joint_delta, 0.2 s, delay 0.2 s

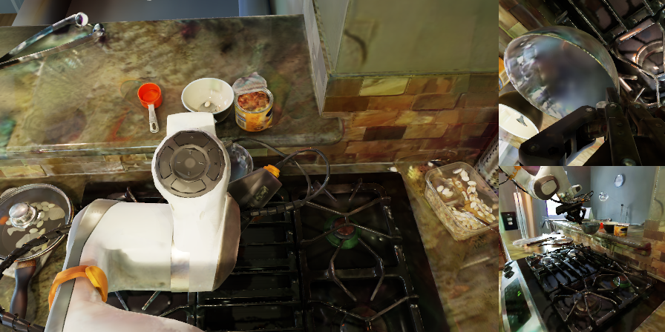R joints -13 -14 21 -138 14 157 -52, 584 80 253, 52 9 -85, -66 67 -33, 5. Camera 150 -3 873, 61 -1 -79, -3 -100 -1

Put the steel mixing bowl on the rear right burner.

R481529389464546559382496
